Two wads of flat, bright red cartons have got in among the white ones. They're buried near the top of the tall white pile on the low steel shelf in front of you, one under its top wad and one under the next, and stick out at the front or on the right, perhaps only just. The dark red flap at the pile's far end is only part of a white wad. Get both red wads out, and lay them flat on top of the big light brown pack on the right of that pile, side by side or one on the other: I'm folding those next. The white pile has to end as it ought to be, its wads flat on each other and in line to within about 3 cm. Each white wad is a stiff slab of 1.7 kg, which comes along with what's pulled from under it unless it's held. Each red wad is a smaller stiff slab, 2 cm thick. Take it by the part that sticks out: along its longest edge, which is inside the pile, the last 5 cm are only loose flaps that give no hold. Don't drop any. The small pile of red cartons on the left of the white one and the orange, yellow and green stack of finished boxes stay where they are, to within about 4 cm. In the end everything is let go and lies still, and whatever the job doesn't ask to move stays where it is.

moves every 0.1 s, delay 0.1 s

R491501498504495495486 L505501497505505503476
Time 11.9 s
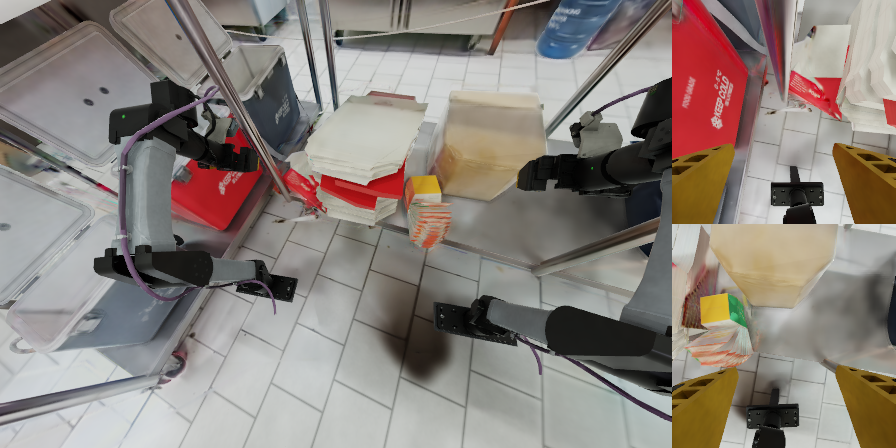C562 R607607318506587549599499490093 L425609360510590543598499480093

R482503497507490490486 L510502494511509507476
R474502495511486486493 L515500492517514510487
R473495496515484482500 L515491493522516512500
R476491498518485480500 L513487497525516512500
R479493501517485480500 L513489501525515513500
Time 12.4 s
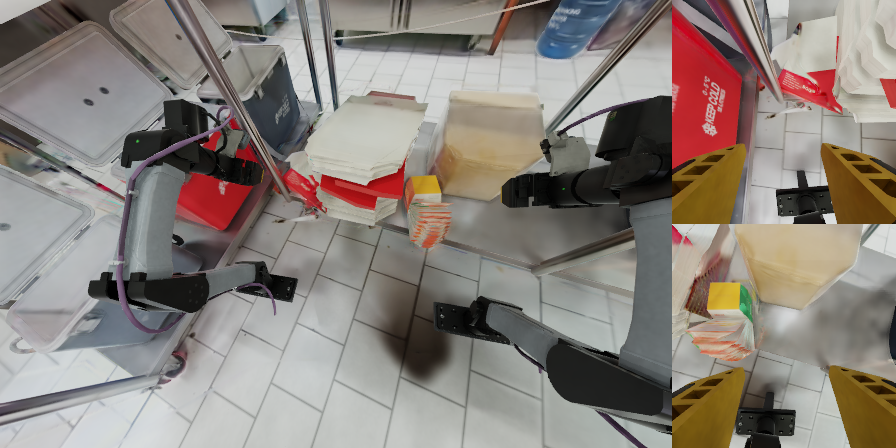C562 R598611315505583555599490505080 L431613355510586550594507467070

R480494502517486480500 L513491502524515513500
R481493503517487480500 L513489502525515513500
R481492503518487480500 L512487502526515513500
R482490503519488480500 L513486501526515513500
R482490502519488481500 L513485501526515512500
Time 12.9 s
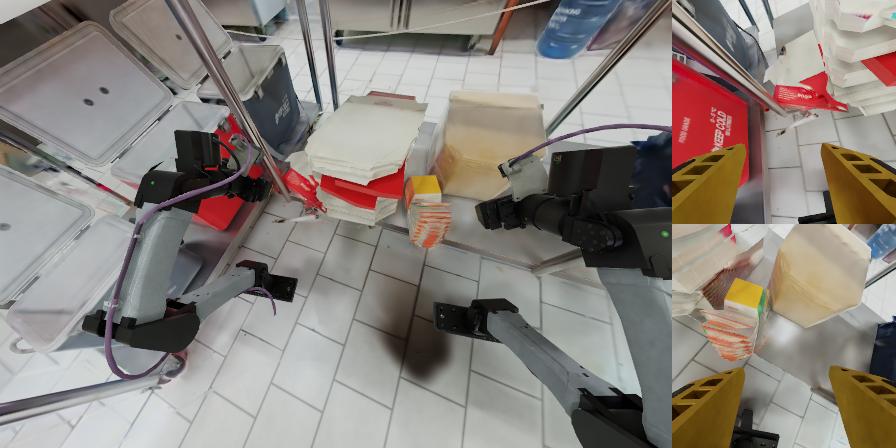C562 R586614313506571570590465527080 L439615351513573567581532450070

R481490502519489481500 L513484502526514512500
R482490502519489482500 L513485501526514512500
R482490502520490482500 L514484500526514511500
R483489502520491483500 L514484500526514511500
R481488501520490483500 L514483499526514511500
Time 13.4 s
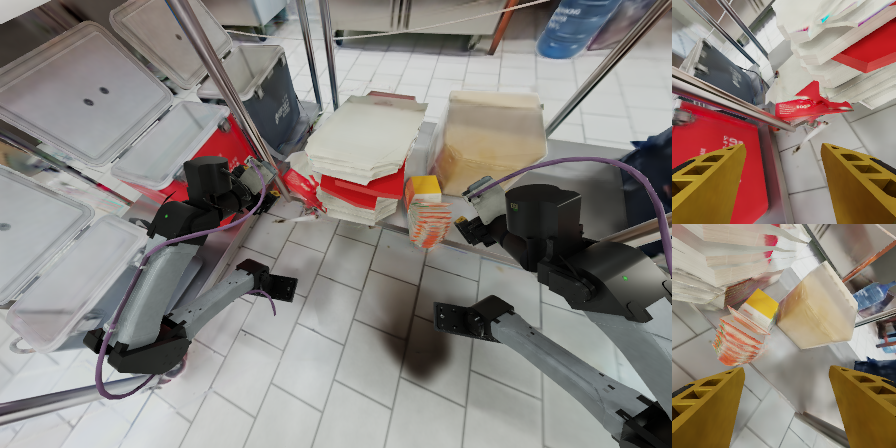C562 R575617311501557582571442540080 L446616347520558579562554444070

R482487501520491484500 L515482499526514510500
R482487500520491485500 L515481498527514510500
R481489500520491485500 L515482498527514510500
R480488499520490486500 L516481496527514509500
R479487499520490486500 L516480496527514509500
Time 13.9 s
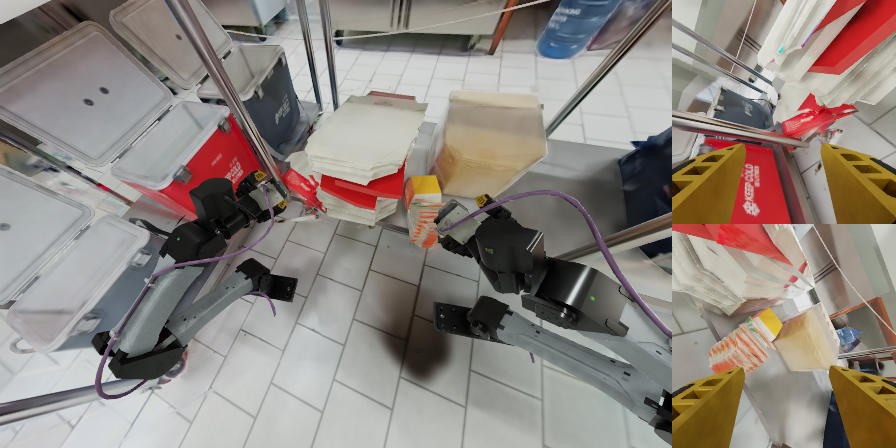C562 R565618310492542590548422540080 L453618343531542585541575448070

R479486499519490487500 L516480495527514508500
R478486498519489487500 L515480494526514508500
R477487497519489488500 L517480493526515508500
R476487497519488488500 L519480491526516508500
R475487497518488488500 L521481489526518508500
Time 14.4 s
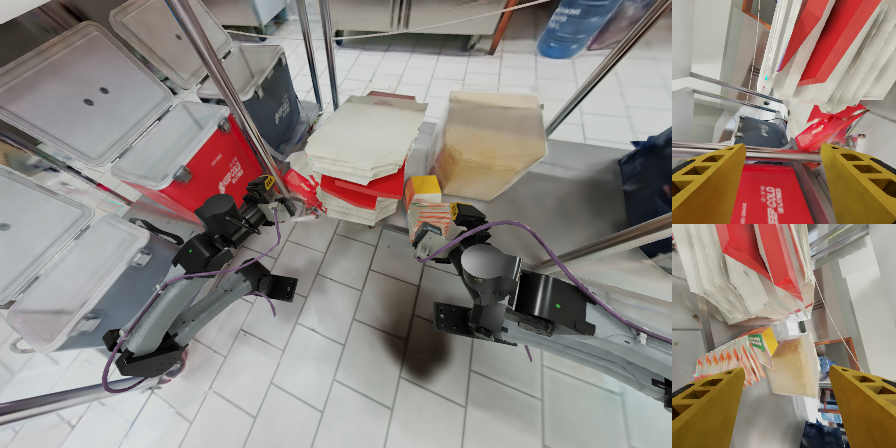C562 R554619309480529594521408533080 L459619340541527587520590462070

R475486496518487488500 L522481488526519507500
R473486495518487489500 L522480487526520507500
R472487496517486489500 L523479487526520507500
R470487497516485489500 L524479487526520507500
R473484505512488493500 L523475495521516504500
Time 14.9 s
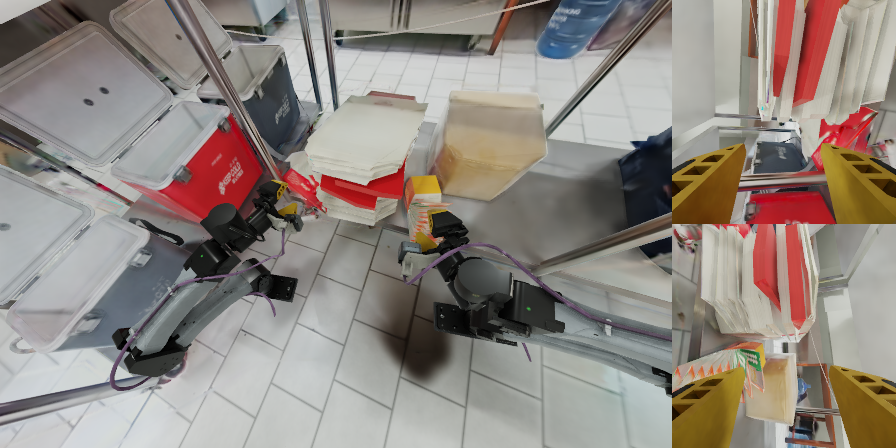C562 R546619309470519593500402520080 L465620336556517581502598478070

R477482509509491497500 L521472501516511501500
R482481512507493500500 L518471506512507498500
R488481508505495503500 L513473504510505497500
R489478507505495505500 L509468502510503495500
R490476506504496507500 L508465502510503494500
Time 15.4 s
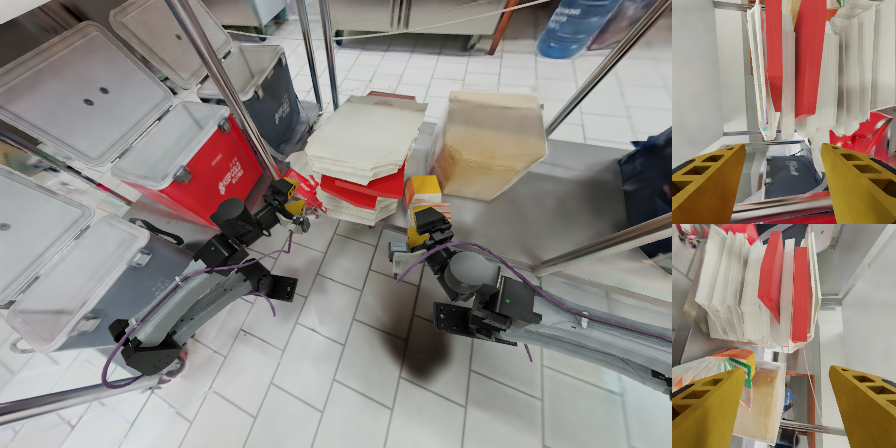C562 R539618313465517592488402514080 L472621338562515577493599487070

R491475508504497507500 L509465503509503494500
R491474507504497507500 L509465503509503494500
R491474507504497507500 L509464502509503494500
R491474507504497507500 L508463501509503493500
R492475506504497507500 L508463501509503493500
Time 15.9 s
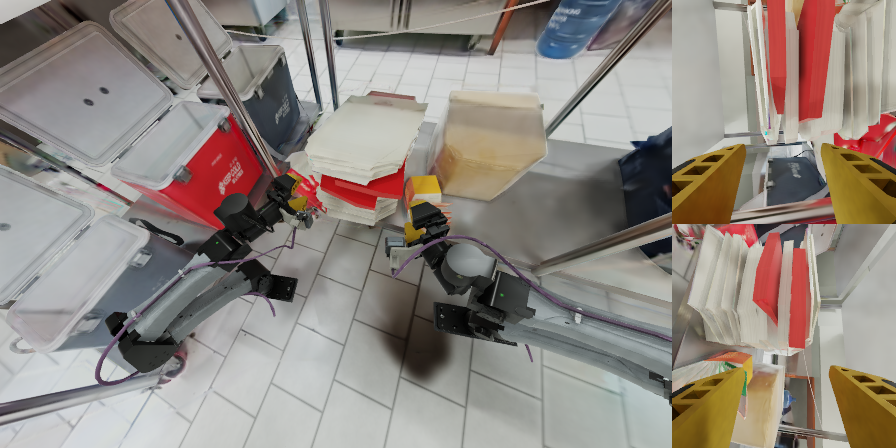C562 R538617316464518592488402514080 L474620341562515577492599487070

R493476503505497507500 L506465499509502493500
R494477501505497507500 L505467497508502494500
R495477500505497507500 L503468496508502494500
R496479500504498507500 L501468498508501494500
R496479500504498507500 L501471498508501494500
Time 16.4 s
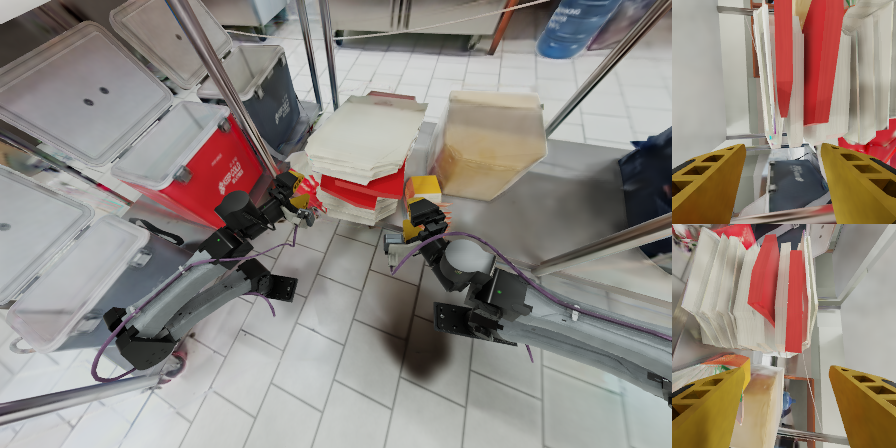C562 R537616317463516591488402513080 L475618341564514576493599488070

R497482500503499506500 L501471498508501494500
R498487500503499504500 L500474498507501495500
R499494500 L500482498505501496500
L500491498502501498500
L501498499
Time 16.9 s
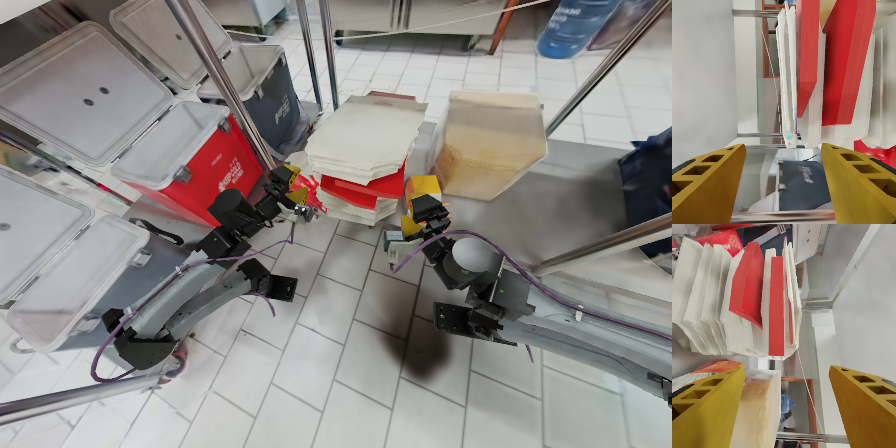C562 R536611317461511591494401509080 L475611341564506577497600495070

R501502500
R501502500
R500502500
R500503500
R500503500
R500502500
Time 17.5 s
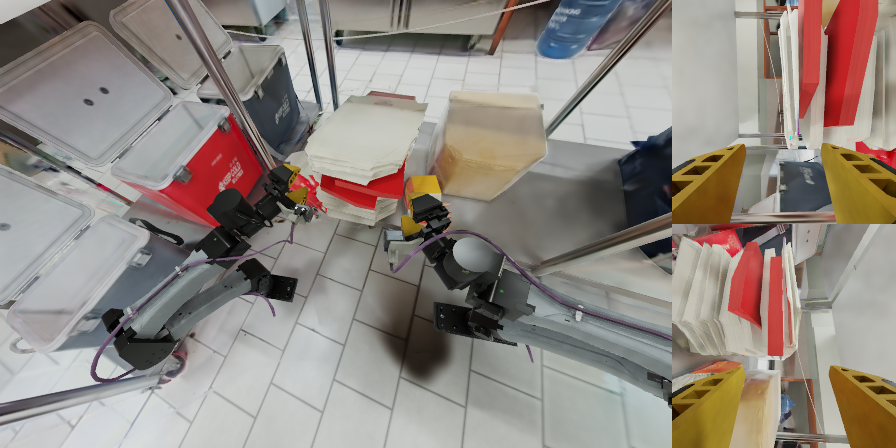C562 R536611317461511591494401509080 L476610341565505576498600495070

R500502500
R500502500
R496501507500499501500 L505498507501499499500
R492499514501497502500 L511494513503499498500
R490500521501497502500 L517496520503499498500
R489499523502497503500 L519498522502499498500
R488495522503497504500 L518497522503499498500
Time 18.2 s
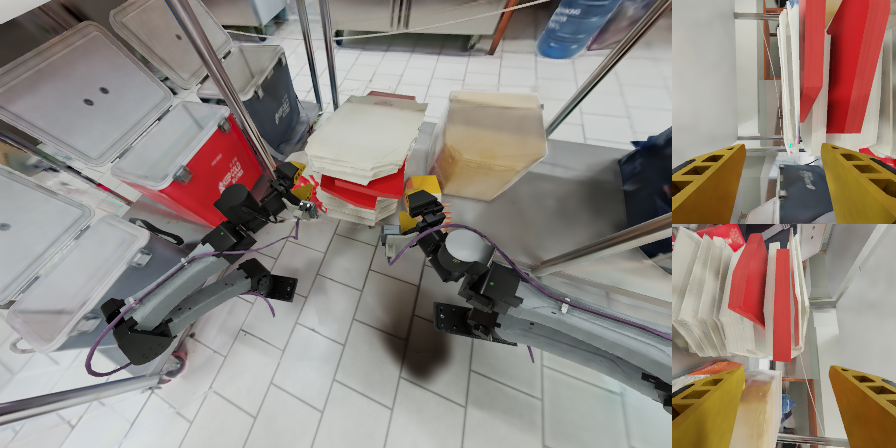C562 R535614322462514591492401511080 L480611344565506575497600494070

R488493522503497504500 L517493521503499497500
R490489521504498505474 L517493520503498497473
R491489522504499504474 L517496520503498498473
R492492519503499503487 L514498517502498498485
R492494516502499502500 L511501516501498499500
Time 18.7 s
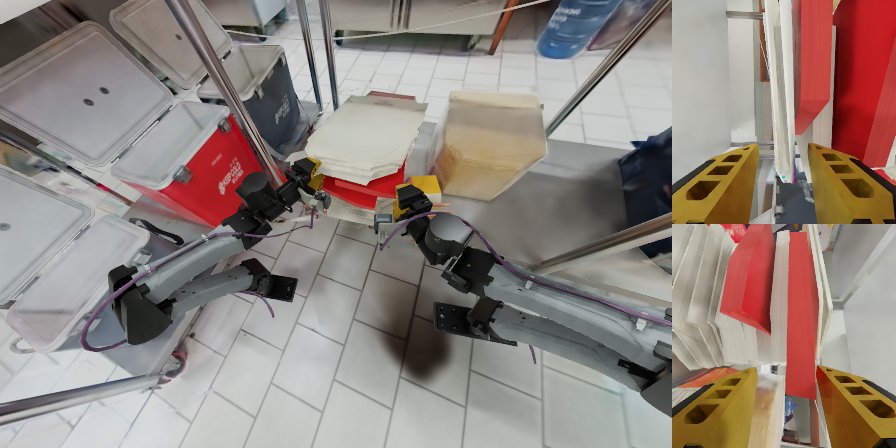C562 R532619332462516591490401513054 L488614353566508574496600493043

R494492510502499503500 L506499511
R495490505503499503500 L502497507
R497490502503499503460 L500497504502498499460
R498490501503499503460 L499498503501498499460
R498493501502500502465 L499500503501498499478
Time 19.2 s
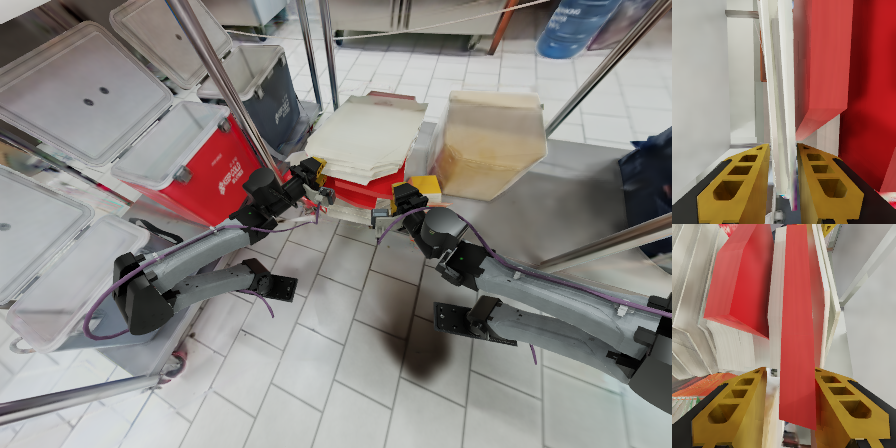C562 R531617335462513591492401511021 L490614355566507574496600493018

R498499501500500501479 L499499503501498500482
R498498501500500501479 L499499503501498500482
R499499501500500501479 L499499503501498500482
R499499501 L499494503499498501490
R498499501 L500489504497498501490
R498499501 L500480505495498502490
R499499500 L500473505493498503490
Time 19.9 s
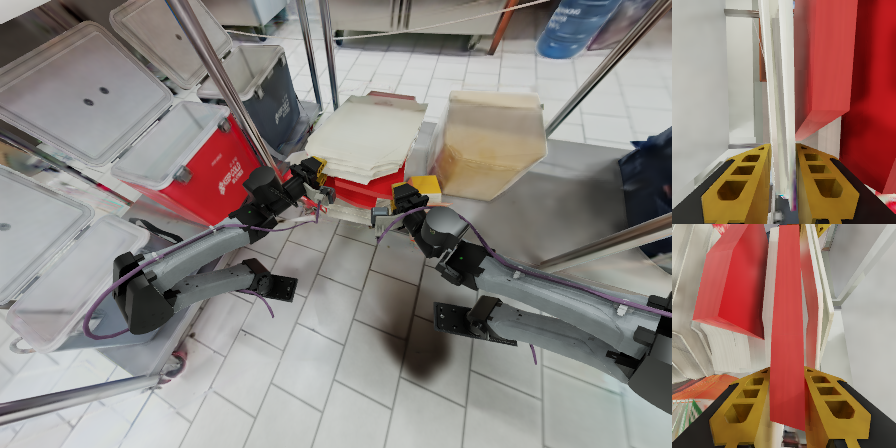C562 R530617335462513592493401511021 L491613355566511574495599490019

L498468505493498502490
L497464504495498501490
L496463503497498499490
L496470501498498498490
L496472500499498497490
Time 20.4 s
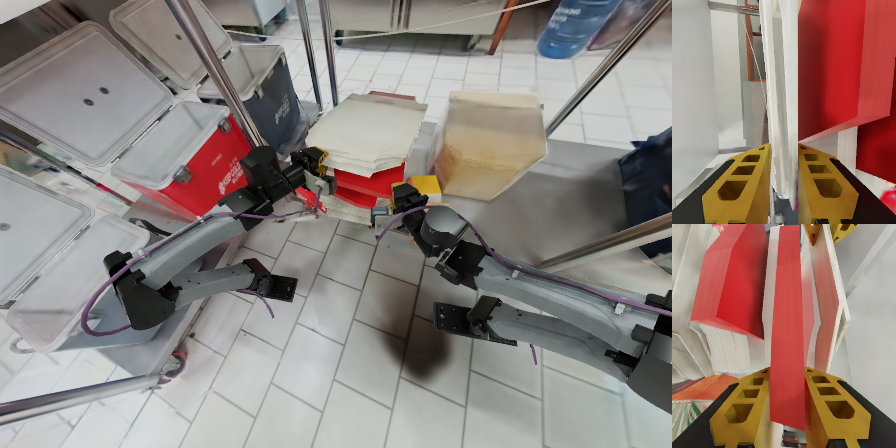C562 R530617335462513592492401511021 L492608356565521573489598482018

L495473500499498497490
L494471501499498497490
L494471501499498498490
L495472500
L494472500499499497490
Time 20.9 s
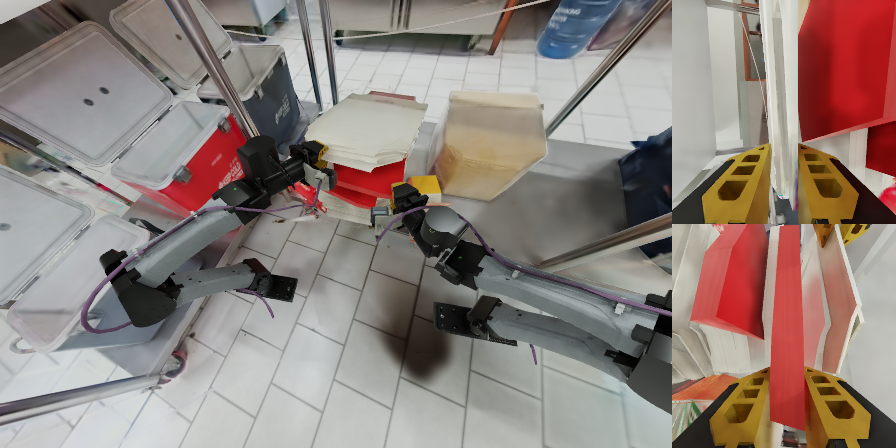C562 R530617335462513592492401511021 L492605357565525572488597478018

L494474499500499497490
L494476499500499497490
L493479498501499496490
L493480498501499496490
L493480498501499496490
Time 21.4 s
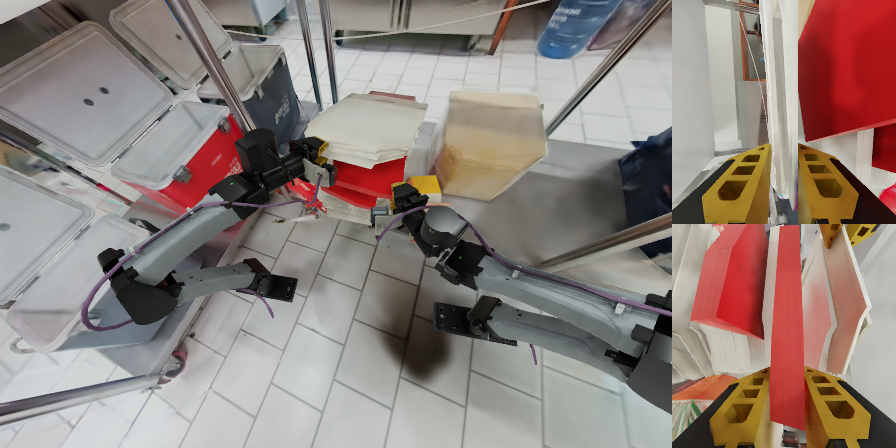C562 R530617335462513592492401511021 L492603357564526572487596477018

L493480498501499496490
L493481498502499496490
L494483498502499497490
L495484497503499497490
L495485497503499497490
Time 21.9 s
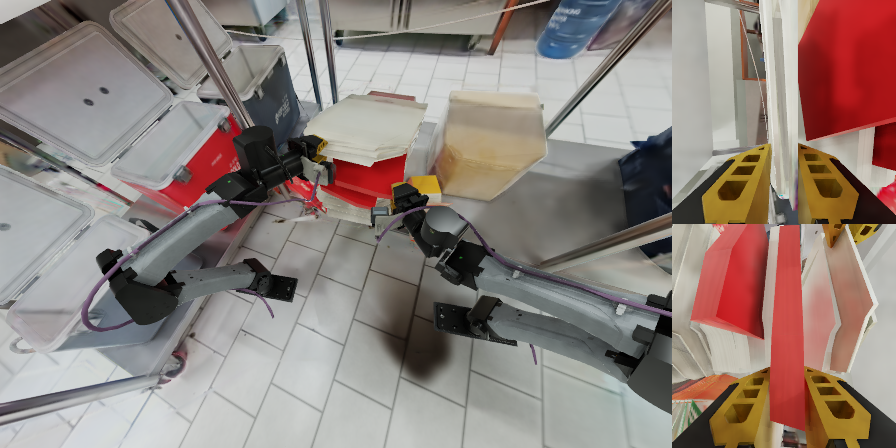C562 R530617335462513592492401511021 L492602357564527572488596475018

L496487498504499497490
L496487498504499497490
L497488498504499497490
L498488499504499497490
L500489500504499497490
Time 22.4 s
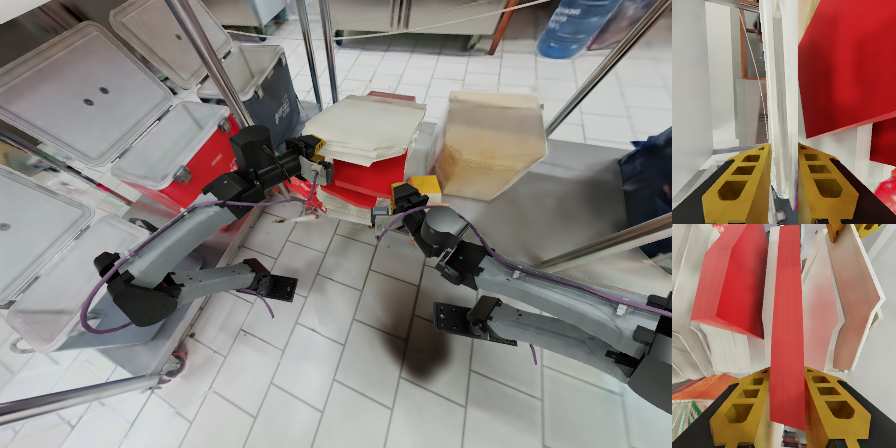C562 R530617335462513591492401511021 L491601356564527572488596474018

L501490502504500497490
L501490502504500497490
L502490502504500497490
L502490502504500498490
L501491502504500498490
L501491502504500498490
L501491502504500498490
L502491502504500498490
L501491502504500498490
L501491502503500497490
R514499494500503499490 L501491502503500497490
R528498488500506499490 L501491502503500497490
R539498483500509499490 L501491502503500497490
R546498484501512499490 L501491502503500497490
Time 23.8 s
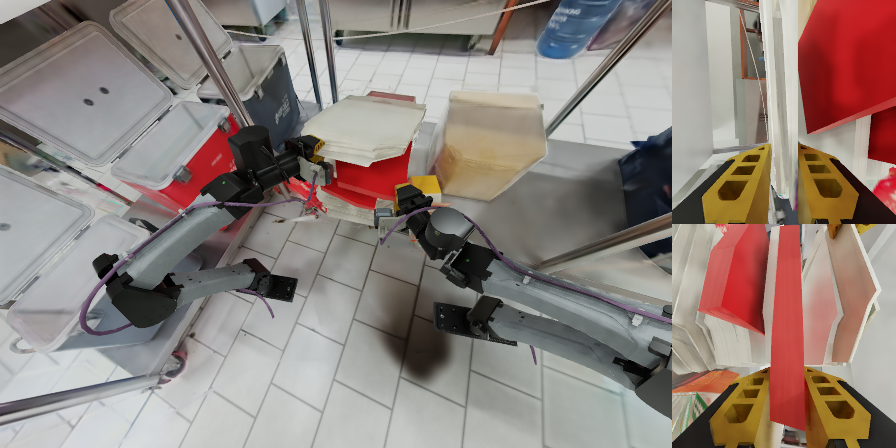C562 R534616332462515591492401513021 L490601356564527572488596474018

R550498488501516499490 L501491502503500497490
R552497492502518499490 L501491502503500497490
R554496495502520499490 L502491502503500497490
R556495498503521499490 L502491502504500498490
R555495499503522498490 L501491502504500498490
